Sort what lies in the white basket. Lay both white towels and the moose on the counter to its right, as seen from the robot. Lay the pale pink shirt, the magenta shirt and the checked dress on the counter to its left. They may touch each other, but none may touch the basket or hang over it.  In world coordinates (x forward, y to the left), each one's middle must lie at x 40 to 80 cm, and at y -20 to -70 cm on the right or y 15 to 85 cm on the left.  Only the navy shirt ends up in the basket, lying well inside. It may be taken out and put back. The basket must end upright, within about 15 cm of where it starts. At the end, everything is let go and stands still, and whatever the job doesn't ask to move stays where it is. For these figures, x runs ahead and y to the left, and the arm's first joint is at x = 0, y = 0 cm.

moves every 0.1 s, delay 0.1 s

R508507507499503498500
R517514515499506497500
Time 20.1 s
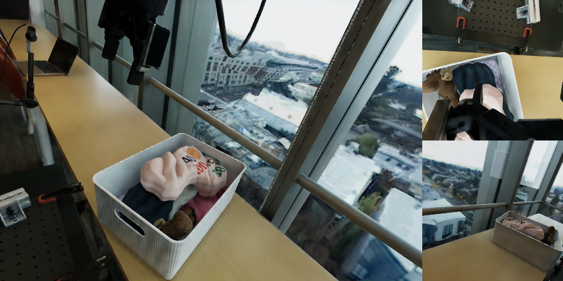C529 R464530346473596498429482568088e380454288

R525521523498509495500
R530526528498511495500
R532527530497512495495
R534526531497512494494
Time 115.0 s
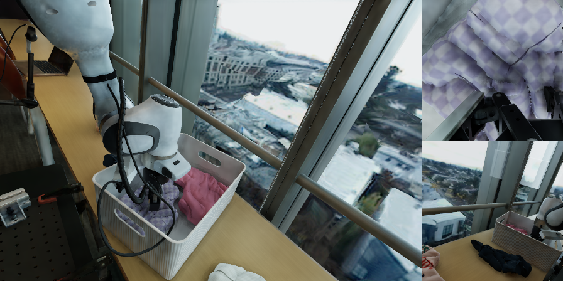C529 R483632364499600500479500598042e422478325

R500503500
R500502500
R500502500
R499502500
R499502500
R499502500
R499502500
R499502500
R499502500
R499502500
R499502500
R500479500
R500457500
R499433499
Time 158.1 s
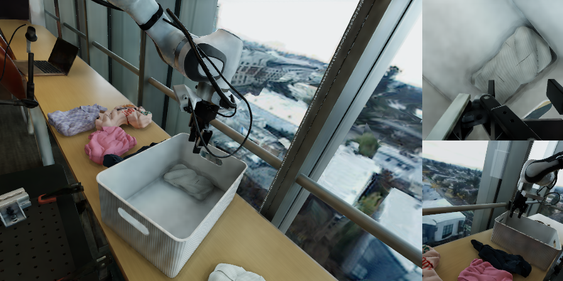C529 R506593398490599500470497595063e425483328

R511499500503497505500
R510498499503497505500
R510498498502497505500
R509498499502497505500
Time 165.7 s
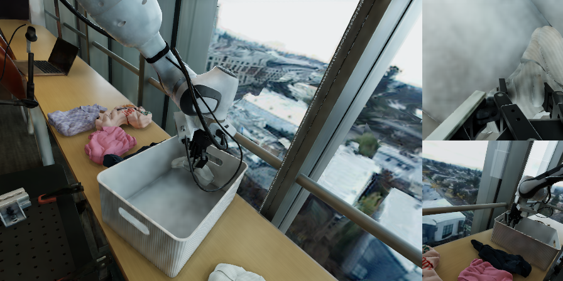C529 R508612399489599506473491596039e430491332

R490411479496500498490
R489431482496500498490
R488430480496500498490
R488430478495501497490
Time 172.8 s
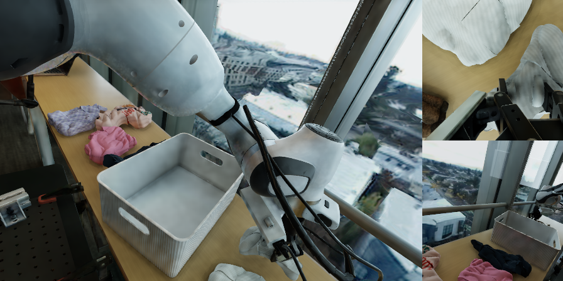C529 R565620331508600499473503596039e451510311

R498517499503499501490
R499514500503499500490
R501513501503499500490
R501512501503499500490
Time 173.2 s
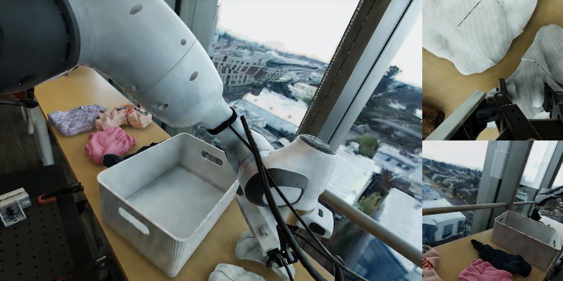C529 R564626330507600498473503596039e452512311

R501511501503499500490
R502510501503499500490
R502510502503499500490
R503509502504499500490
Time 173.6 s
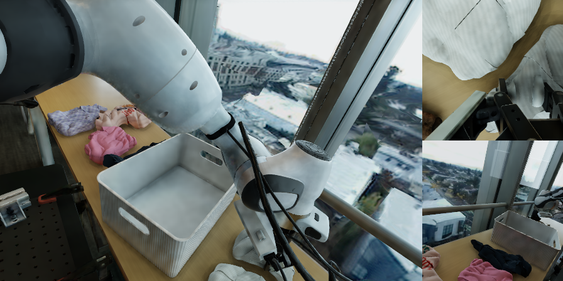C529 R564629330507600498473504596039e452514311

R503507502504499500514
R503504501503499500509
R503502500503499500509
R502500501503499500500
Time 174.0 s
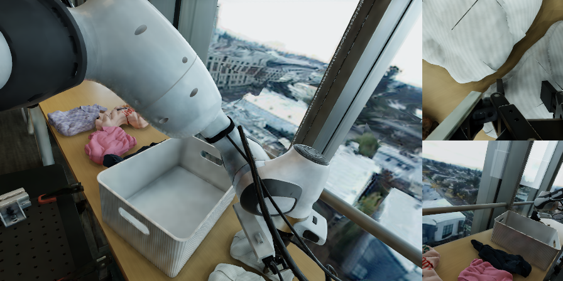C529 R564631330507600499473503596046e453515311

R502500501503499500500
R502501501503499500500
R501501500
hold
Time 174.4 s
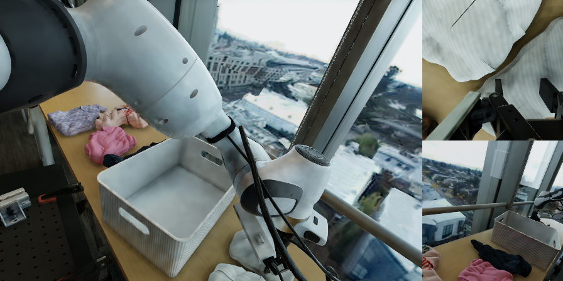C529 R564631331507600500472502596048e453516311

hold
hold
hold
hold
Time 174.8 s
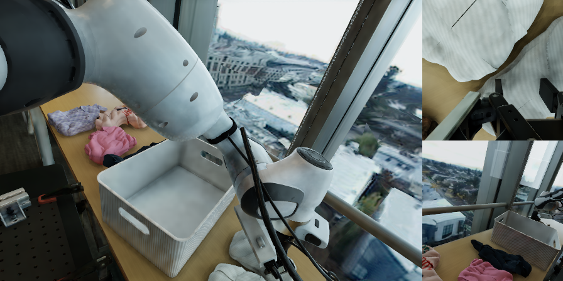C529 R565631330507600502472500596048e453516310

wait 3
R497477500
R495455501
R485435508
R472423514498500500500
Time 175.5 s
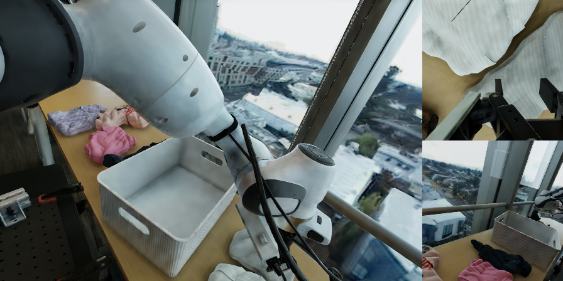C529 R566627331509600502472500596048e452513310

R456421520497500501508
R456443513496501502508
R450447511495502502506
R448452508494503502500
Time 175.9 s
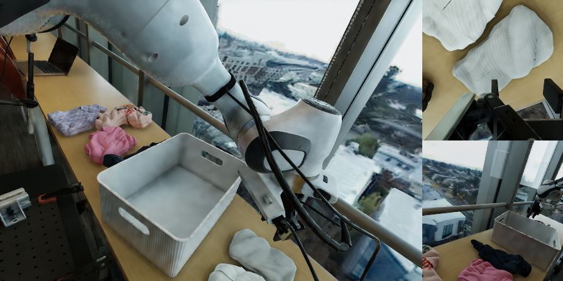C529 R563607340512599504469500595056e446499313

R446450510494503502500
R445453512495503501506
R446457511495503501506
R445464510495503501507
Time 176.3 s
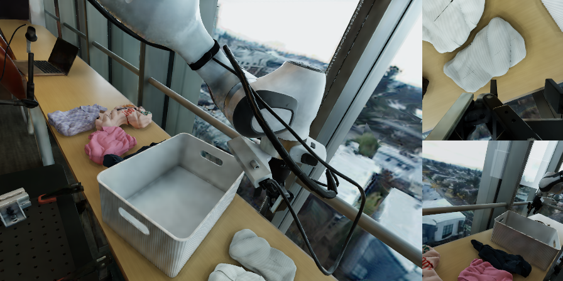C529 R554594348513599503469502595060e438488315

R446470509495503501500
R446476510495503501500
R446479511495504500500
R446483513496504500500
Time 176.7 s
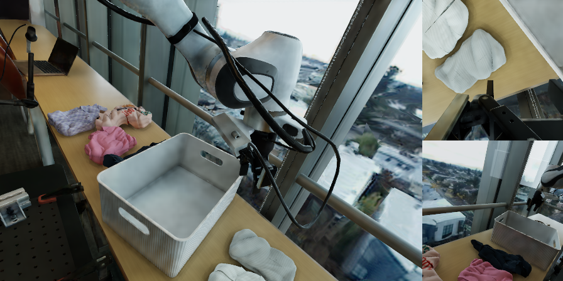C529 R543586356513599501469503595065e430479316

R446485513496504499500
R447488514496503499500
R449490514496503499500
R450493514497503498500
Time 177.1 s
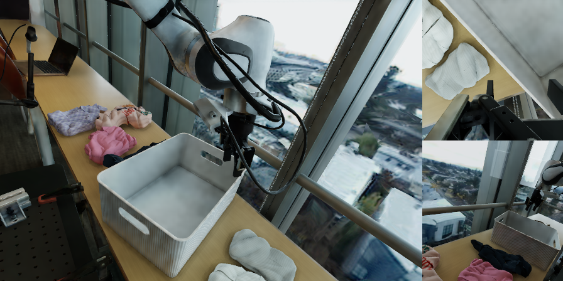C529 R531583365513599499469505595065e422474318

R451495514497503498500
R451497514497503498500
R451499514497503498500
R451500514498503498500
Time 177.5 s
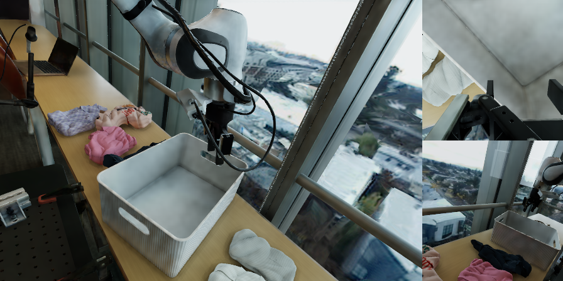C529 R520583374514599498469507595065e417471319

R451501514498503498500
R452502514498503498500
R452502515498503498500
R452502516498503498500
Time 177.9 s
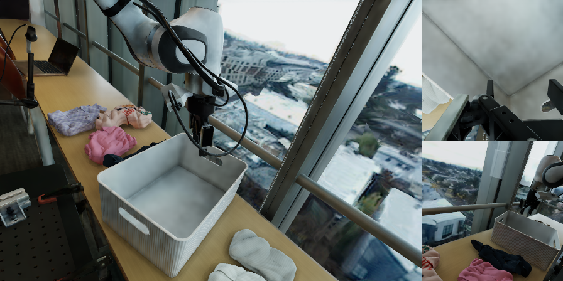C529 R509584382515599497469508595065e412469320

R452503516498503498500
R453503516498502497500
R454503516498502497500
R454502516499502497500
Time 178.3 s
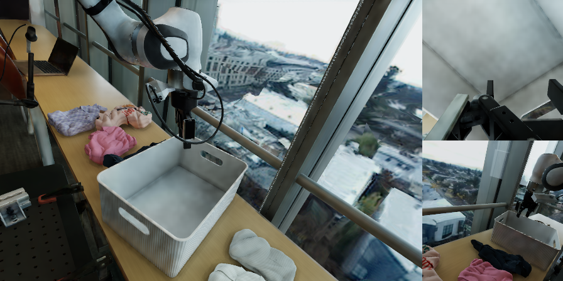C529 R497587391516599496470509595065e408468322

R454502515499503498500
R455502515499503498500
R456502515498503497500
R456502515498502497500
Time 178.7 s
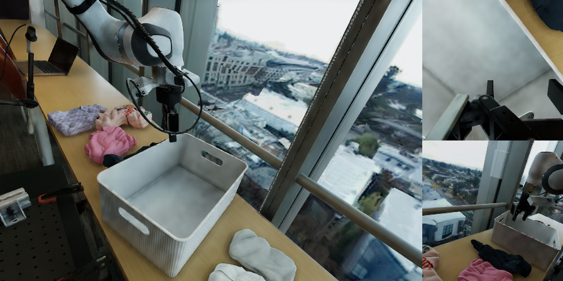C529 R485589400517598495470510595065e405468325

R456502515498502497500
R457502515498502497500
R458503514498503497500
R461503513497503496500
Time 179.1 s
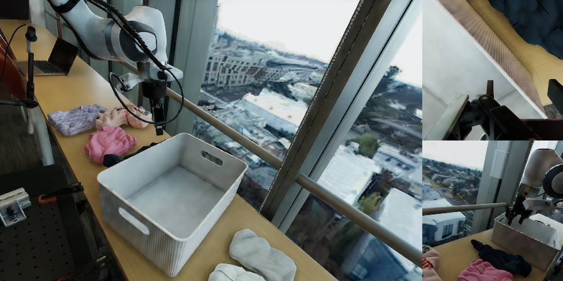C529 R473590409519598495469510595065e402468327

R466504510497503496500
R471504506496503497500
R481503499496503498500
R486502497496503498500
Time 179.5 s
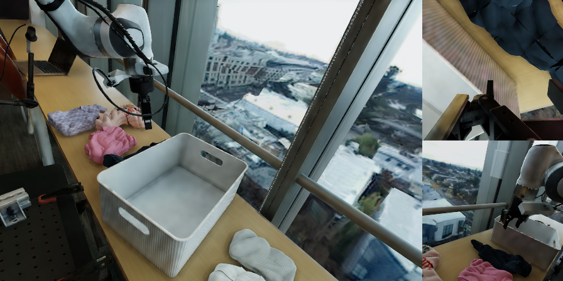C529 R463591416520598495470511595065e399468329

R489501496496503497500
R489501497497503497500
R489501498497502497500
R490501498497502498500
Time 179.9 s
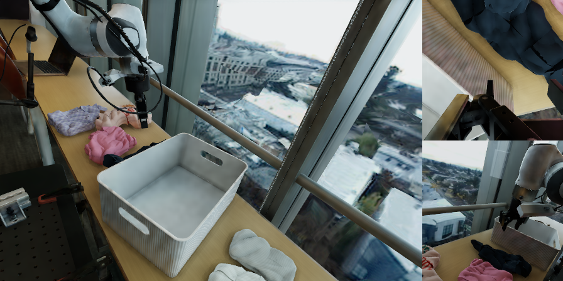C529 R460591417521598495470512595065e398468330

R491501497496502498500
R491501497496503498500
R492501498496503497500
R494501497497503497500
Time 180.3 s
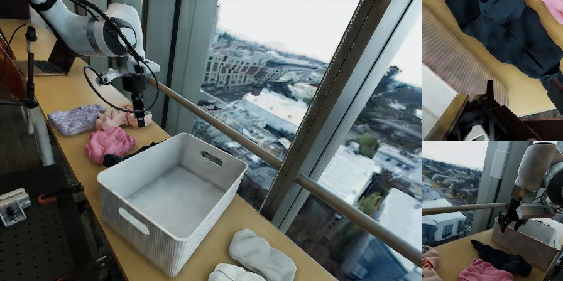C529 R457592419521598494469512594065e397468330

R497500496497503498500
R499500494497503498500
R501499493497503498500
R501499493497503498500
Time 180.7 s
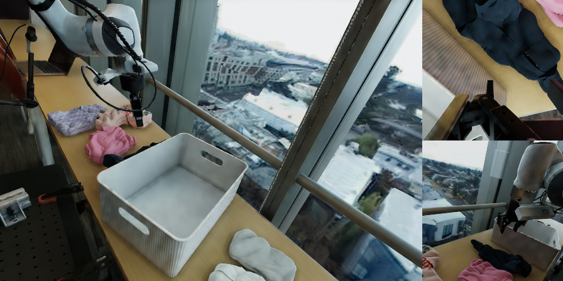C529 R456592420522597494470512594065e397468331

R501499493497503498500
R500499494497502498500
R499499496
R499499498
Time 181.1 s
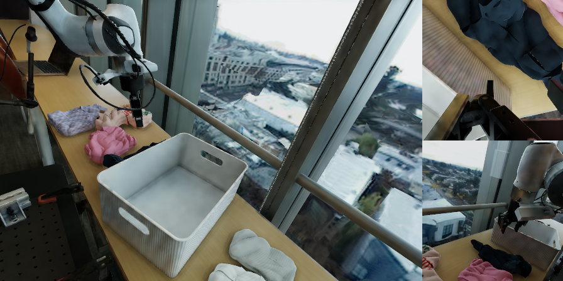C529 R456592418523597492472515595065e397468331

hold
hold
hold
hold
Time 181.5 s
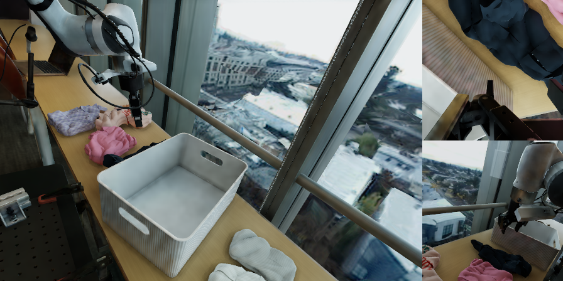C529 R456592418523597491472516595065e397469331

R503512499
R504523498501500501500
R506535497
R508544498502500502500
R509548497502500503500
R509548497502500503500
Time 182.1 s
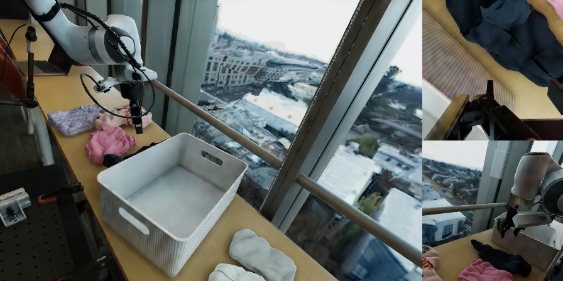C529 R457600417523597490472517595065e398471335

R509547498503500503500
R508545499503500503500
R508545500503500503500
R509543501503499503500
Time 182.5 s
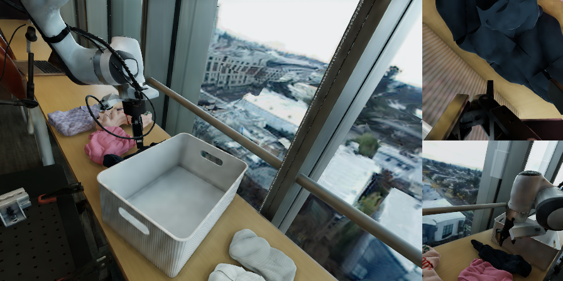C529 R459613415521597489472516595065e402477340

R508532503503499502500
R508529504503499502500
R508525504503499502500
R507523504503499502500
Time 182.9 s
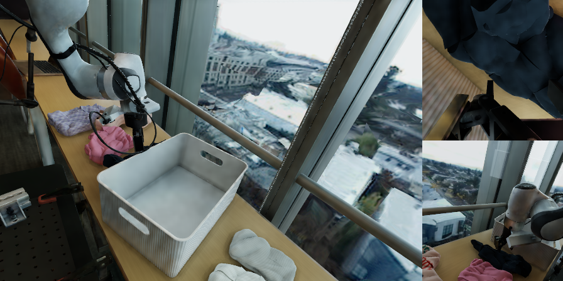C529 R460623414520597489472516595065e405482344

R507521504503499502500
R506519504503499501500
R506516504503499501500
R505514503503499501500
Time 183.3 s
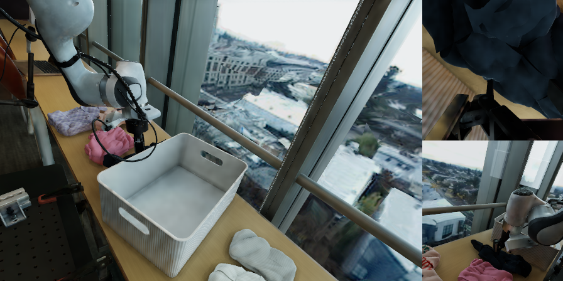C529 R461629414519598489472516595065e406485346

R505513503503499501500
R505512503503499501500
R505513503503499501500
R505511503503499501500
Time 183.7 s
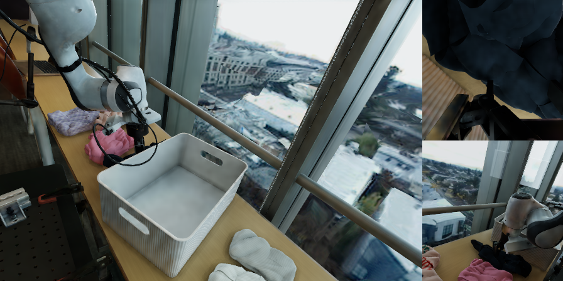C529 R462632414519598490472516595065e407487347

R505508503503499501500
R504505504503499501500
R504503504503499501460
R503503503503499501460
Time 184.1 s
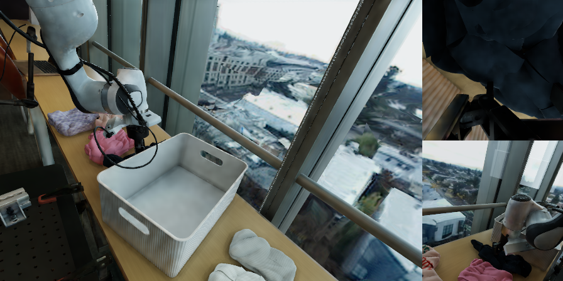C529 R462633414519598490472515595063e408488348

R503503502502499501460
R501502501501499502460
R500502500501500501460
R499502501501500501460
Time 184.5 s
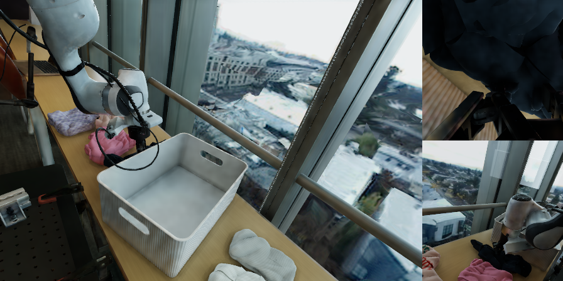C529 R463634414519598492472514595043e408488348

R498502500500500501460
R498502500500500501460
R498502500
R498501500
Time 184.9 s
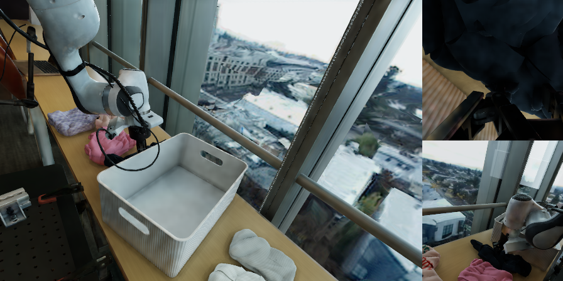C529 R464634414519598492472513595043e408488348

R498501500
R498501500
R498501500
R498501500
R498501500
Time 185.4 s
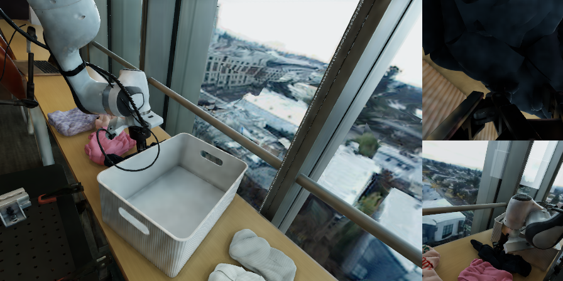C529 R463634414518598492472513595043e409488347

R498501500
R498501500
R498501500
R498501500
R498501500
R498478500
R498455500
R488433503
R480415504
R482427500
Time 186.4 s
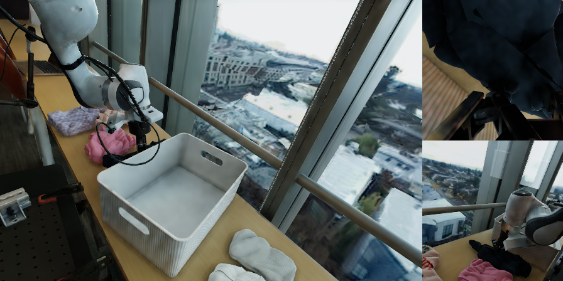C529 R462627417517598493471512595043e407485346

R473427498
R465430496
R461425495500501500490
R460417494
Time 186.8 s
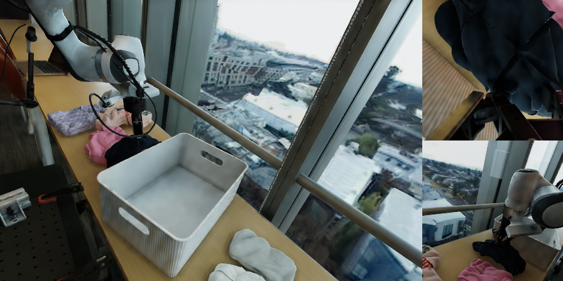C529 R455609421517598493470512595043e402476339

R472433490
R483429483501503500490
R492425478501504501490
R497440479501503500490
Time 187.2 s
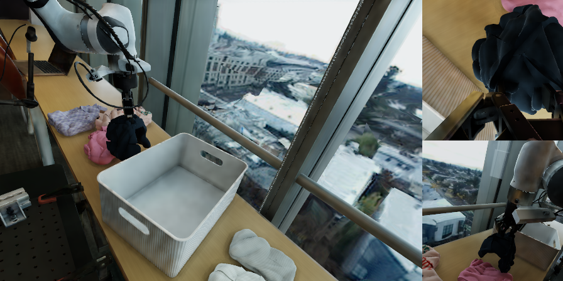C529 R446592423516599494469511595043e396469332

R499456481
R500474483
R500486484
R500490486
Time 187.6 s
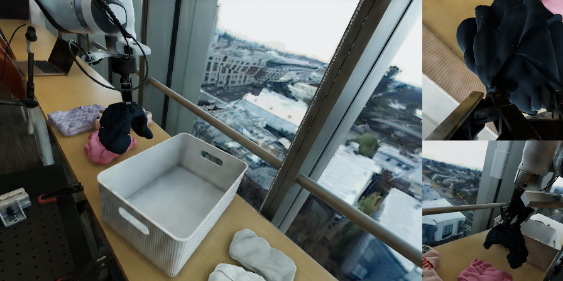C529 R446581422515599495470510595043e393464326

R501490488
R502490491
R502492494
R502495497
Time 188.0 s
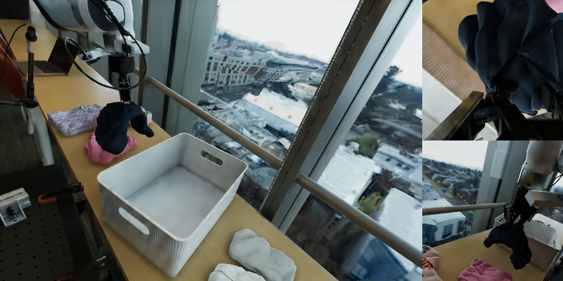C529 R446579419515599494471510595043e393463323

hold
R501501502
R500503502
R501503503
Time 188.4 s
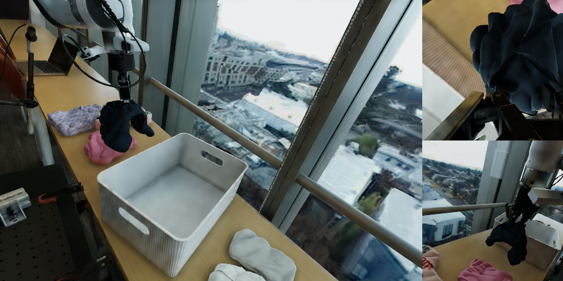C529 R446578418516599494471510595043e392462322

R501502503
R501502503
R501502503
R501502503
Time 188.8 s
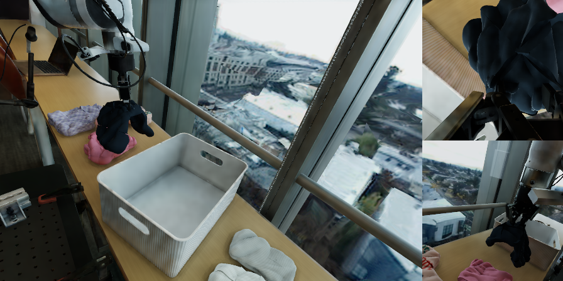C529 R446578417515599494471510595043e392462322

R501502503
R502501503
R502501503
R503500503
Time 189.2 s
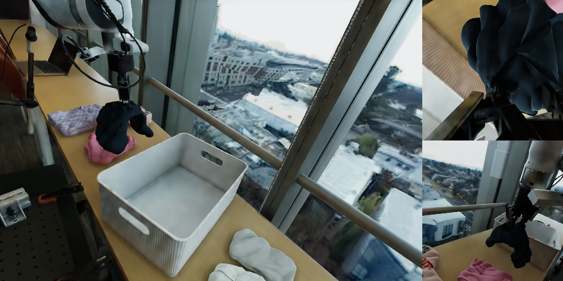C529 R445579417515599494471510595043e392462322

R502499503
R502499503
R501499503
hold
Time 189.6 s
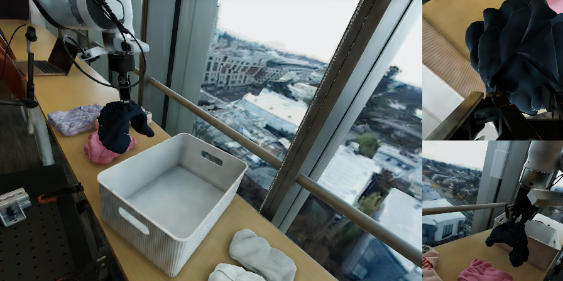C529 R446578418516599494471510595043e392463322

hold
hold
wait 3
R506479494500500501490
R512459488500499502490
